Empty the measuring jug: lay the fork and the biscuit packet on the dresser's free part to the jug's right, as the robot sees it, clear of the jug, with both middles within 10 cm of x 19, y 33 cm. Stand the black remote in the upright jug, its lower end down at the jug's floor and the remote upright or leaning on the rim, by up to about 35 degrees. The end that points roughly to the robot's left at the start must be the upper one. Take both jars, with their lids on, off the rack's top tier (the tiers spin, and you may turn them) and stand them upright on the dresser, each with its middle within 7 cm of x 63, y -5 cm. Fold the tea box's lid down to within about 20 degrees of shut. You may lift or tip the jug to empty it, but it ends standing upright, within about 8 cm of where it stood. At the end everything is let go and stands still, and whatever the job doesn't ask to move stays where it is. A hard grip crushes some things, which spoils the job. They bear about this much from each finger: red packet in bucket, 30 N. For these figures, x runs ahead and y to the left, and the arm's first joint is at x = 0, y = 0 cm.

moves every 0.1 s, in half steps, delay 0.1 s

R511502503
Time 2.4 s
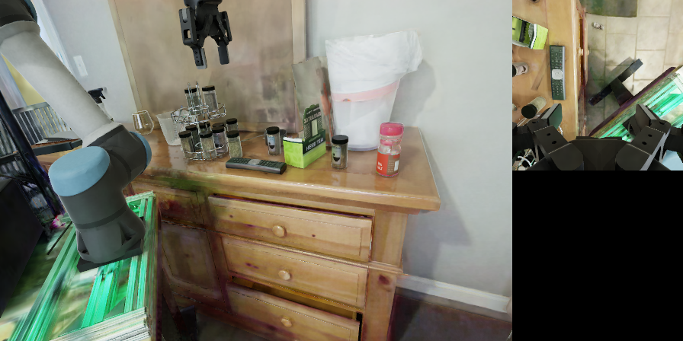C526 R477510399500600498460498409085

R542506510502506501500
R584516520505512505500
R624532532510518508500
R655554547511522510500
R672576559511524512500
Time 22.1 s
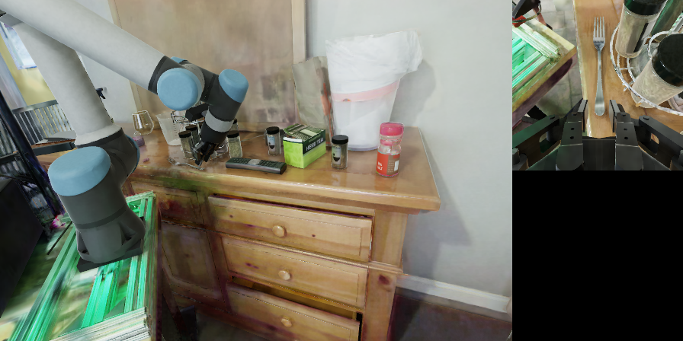C526 R447579438449580533555500584026

R505478486
R507478486
R506478484
R507478486
R506486490
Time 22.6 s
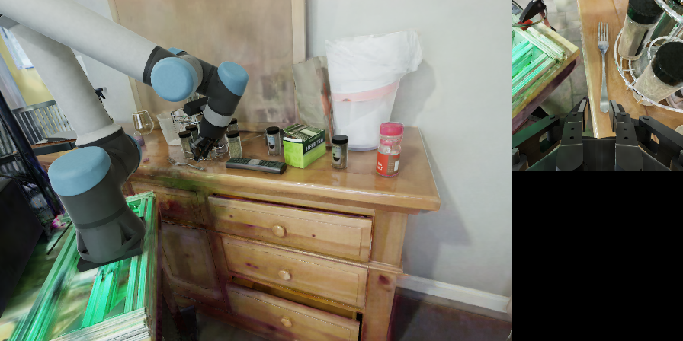C526 R447574435449580533555500584026

R505492495
R503498497
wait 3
R514488505498502499500
R549460521493504489500
R592418547488508478500
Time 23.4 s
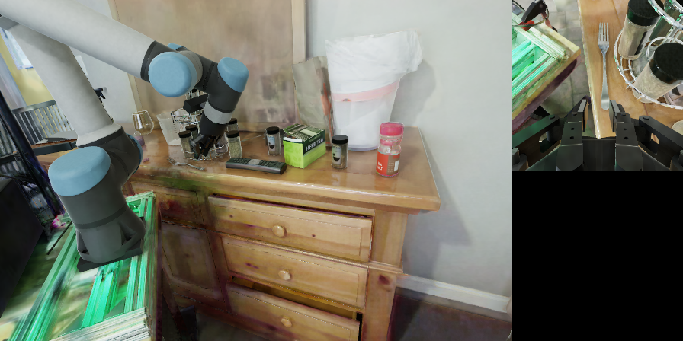C526 R450572435451581533555500583026

R625374575488514468500
R632334605491518463500
R621304626496522460500
R595288637502522460500
R562296631508520465500
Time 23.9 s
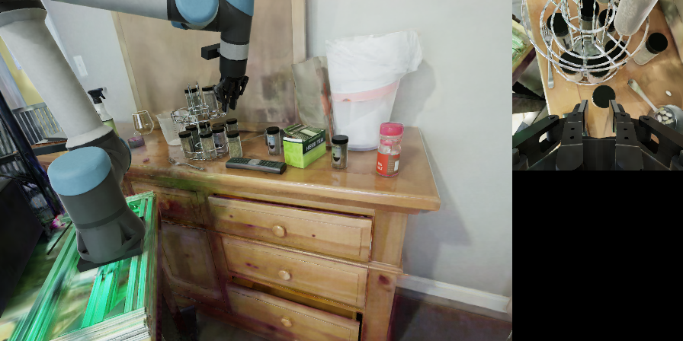C526 R478533458481593532565487575026

R534326609510516475500
R514386573509510485500
R505448534504506493500
R499490511
hold
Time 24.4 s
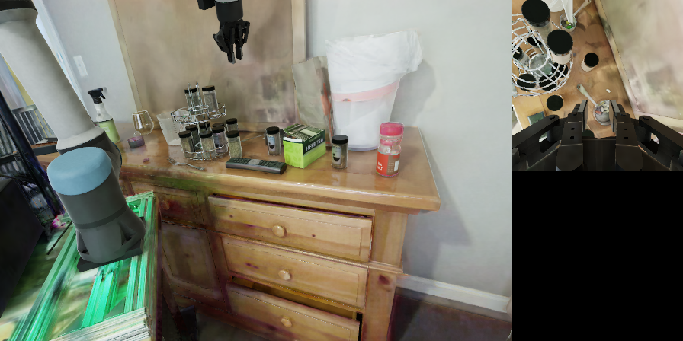C526 R483509473496593537569475568026

hold
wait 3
R482520534502494510500
R431566617508480531500
R346626713513464561500
R371600667510472547500
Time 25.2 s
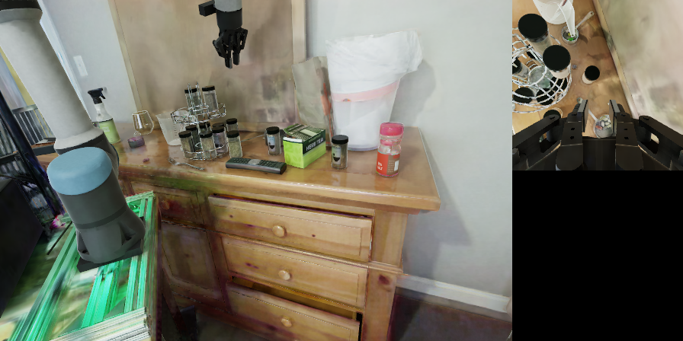C526 R475517486483590539566481573026

R320618676506472556500
R274632673500470564500
R297618651498474556500
R324594601493480545500
R375562561493488531500
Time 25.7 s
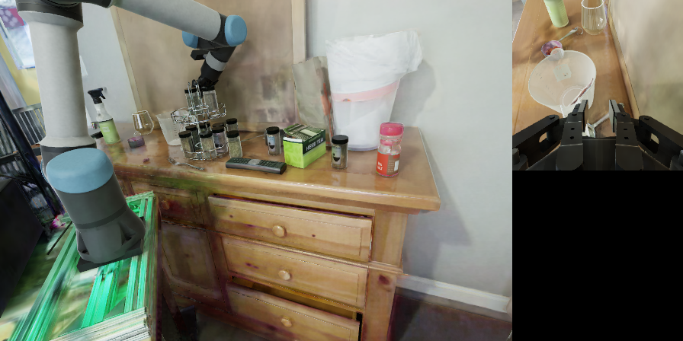C526 R431544524437570532551506586026

R395554550494490526500
R474512513500498506500
hold
hold
hold
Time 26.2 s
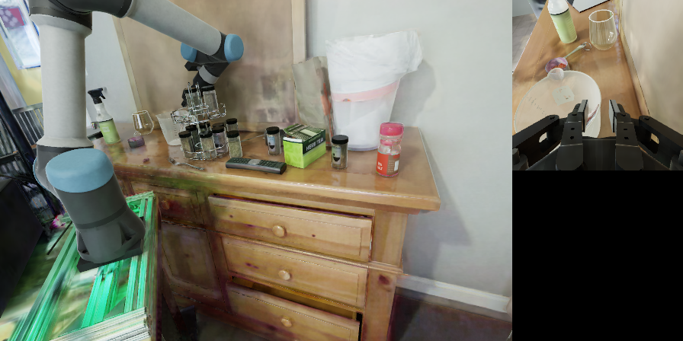C526 R418551530428563528546514588026

R496506501500502500510
R490514502500502500510
R485520506498502500510
R483520506
R481522507
R481524505
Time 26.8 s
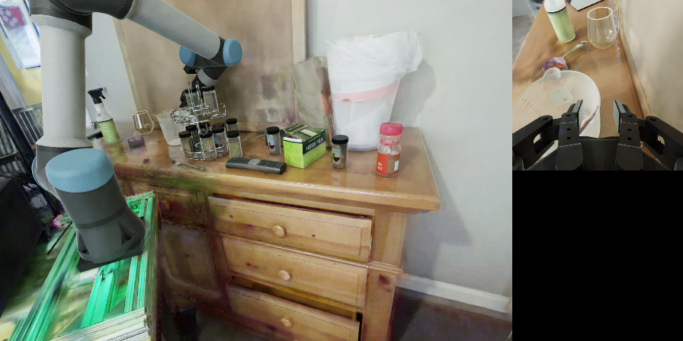C526 R416554531428564528547514587036

R481526507
R483526506
R483524506
R481522505
R483518504
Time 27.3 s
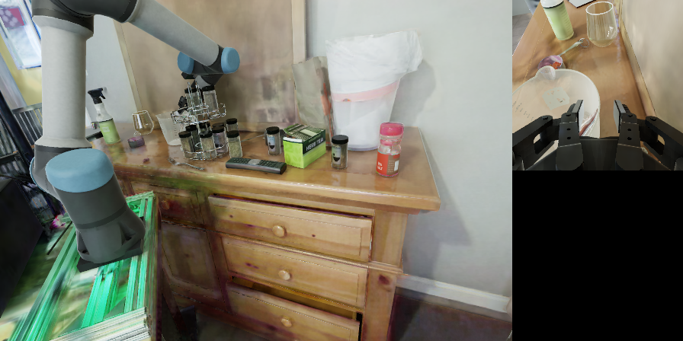C526 R412559533428564528547514587036

R486516503
R494510501
R496506501
R498502500500500500464
R498502500500500500464
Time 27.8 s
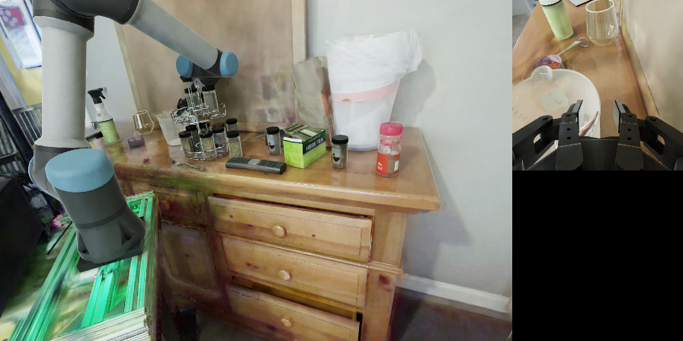C526 R410561534428564528547514587035

R498502500500500500464
R498502500500500500479
R500492500500500500493
R500484500500500500493
R500474500500500500493
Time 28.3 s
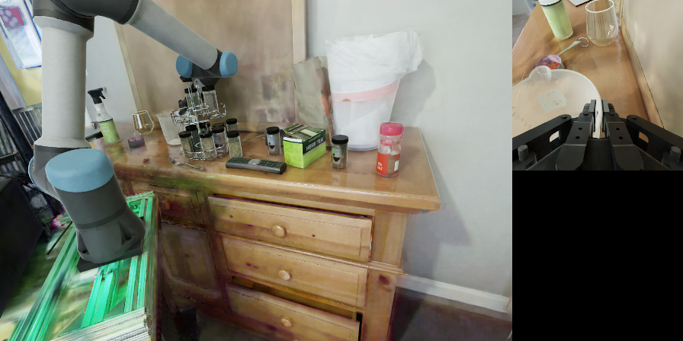C526 R410561534428564528547514587006

R500470500
R500466500
R500466502
R502466501
R502464501
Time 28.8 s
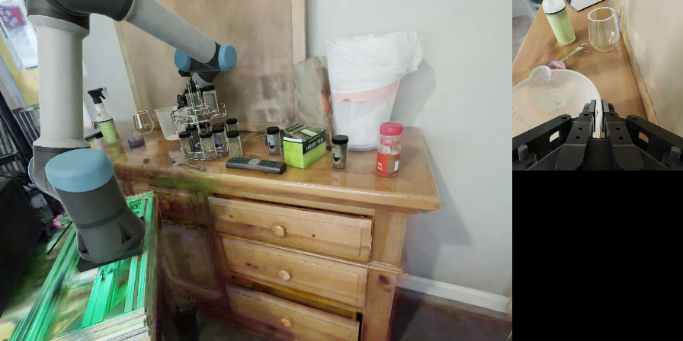C526 R410555533428564528547515587006

R502474501
R503484503
R502494501
R502494501
R502494501
R502496501
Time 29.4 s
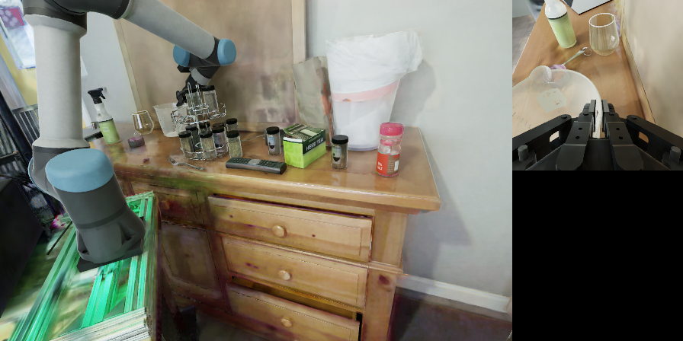C526 R410552533428564528547515587006

hold
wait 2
R497494495505494497493
R493490487513486493493
R487486483517480487493
R484486479519478487493
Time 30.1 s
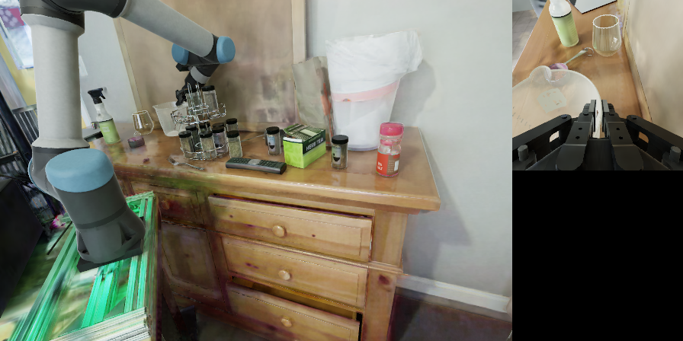C526 R409550532429565527541507591006

R482486480517476487493
R484488477517476487493
R482490478517476487493
R482488478519476485493
R482490478521474484493
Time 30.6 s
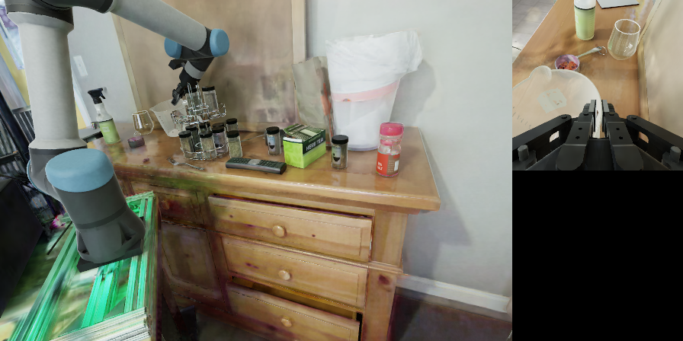C526 R406546528431568525524489597006

R481490476521474484493
R481494476521474486493
R479492476519474487493
R481496476521472484493
R481496476521472484493
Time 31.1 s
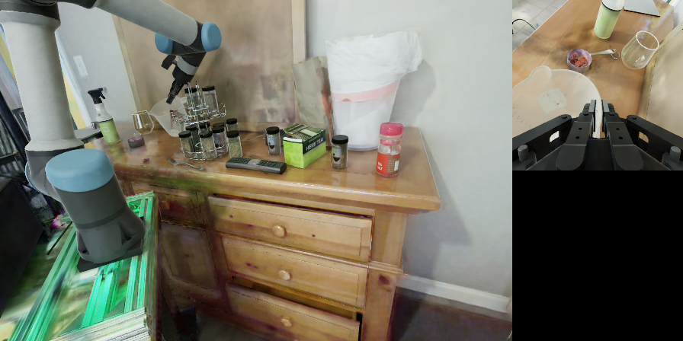C526 R403544523435572523504473596006

R481498474521472484493
R479498474521472484493
R479502474523472484493
R479504474523472484493
R479506474521472484493
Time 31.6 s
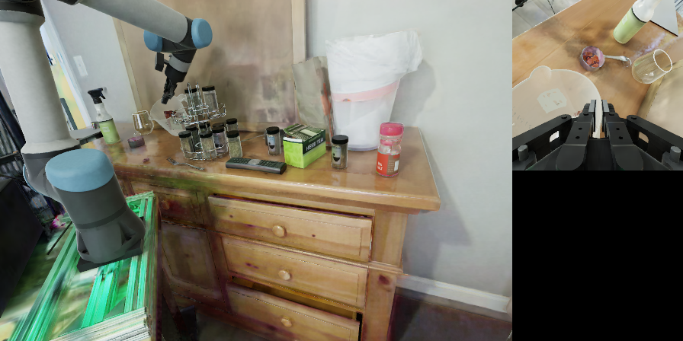C526 R399543517440576523477456587006

R479506474521472484493
R481508476521472484493
R481510476523472486493
R481512476521472484493
R481514476521472484493
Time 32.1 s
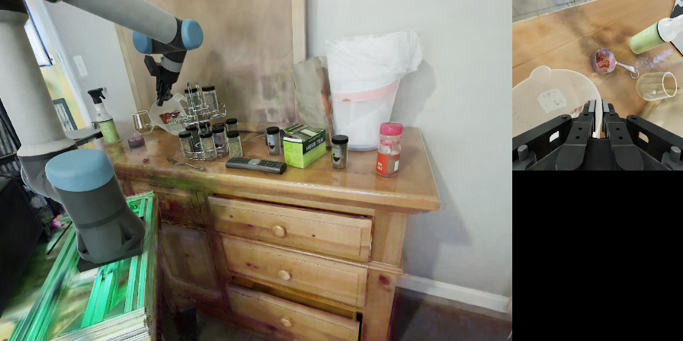C526 R396544513444579523456447573006

R481514476521474484493
R482516478521474486493
R482516478521474486493
R482516478519474487493
R482518478519476487493
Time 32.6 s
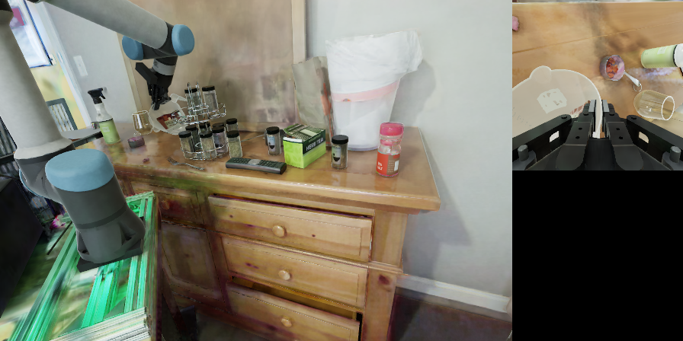C526 R392546507449582526435443550006

R482520478517476485493
R484520479519476485493
R484520477519476485493
R484518477519476487493
R482520478517476487493
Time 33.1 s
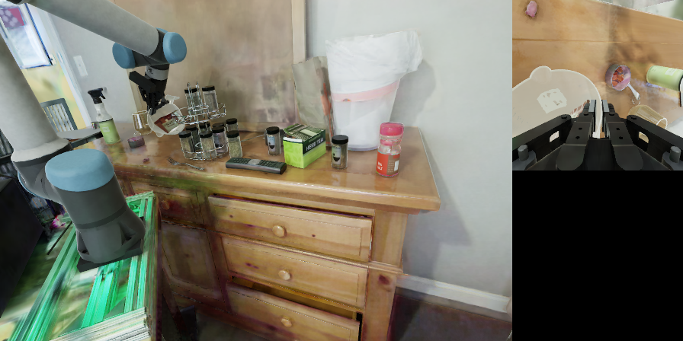C526 R389550503453583530422445530006

R482518480517476487493
R482520480519476487493
R482518478519476487493
R484520477519476487493
R484518477519476487493
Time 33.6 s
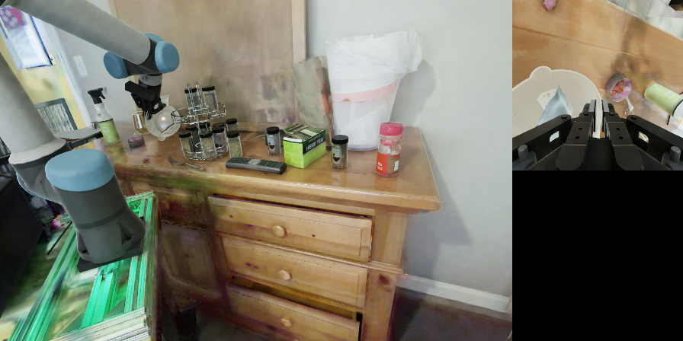C526 R386553499456583534413451505006

R486518477522478488493
R492514475526484495493
R497512474530490503493
R504510474533496508493
R506510474534500510493
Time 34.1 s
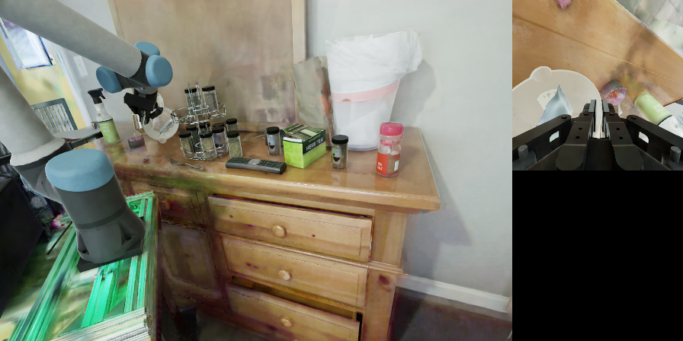C526 R384556494454577544411456486006

R508510473532500512493
R508510473530500513493
R507510478528500511493
R505510480527500510493
R505510480525500508493
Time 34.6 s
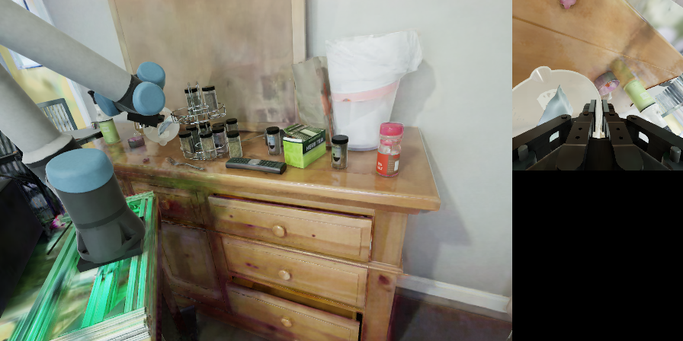C526 R386557489448560561415453475006

R505510480522500507493
R504510483520500507493
R504508484520500507493
R502508485520500507493
R504508484518500508493
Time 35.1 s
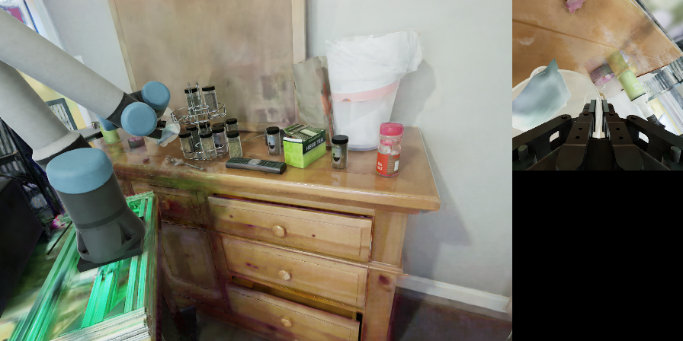C526 R387559485445545570418454466006

R502510485518500508493
R502510485517500508493
R500510485516500506493
R503508487514500507493
R503508489514500507493
